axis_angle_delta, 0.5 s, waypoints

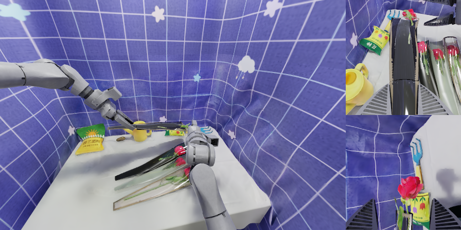R 634 -91 171, 91 -8 -40, -40 6 -92, 96. L 603 248 226, 18 -57 -80, -93 -35 4, 48. Base. Camera 43 26 619, 86 0 -51, 0 -100 0

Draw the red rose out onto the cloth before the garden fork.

right position: 0.2 0.3 0.1; rotation: 0.55 0.31 -0.78 1.5
left position: -0.8 0.8 0.2; rotation: -0.39 0.50 0.78 2.6; gripper: 0.4
base: 0.0 0.0 0.0
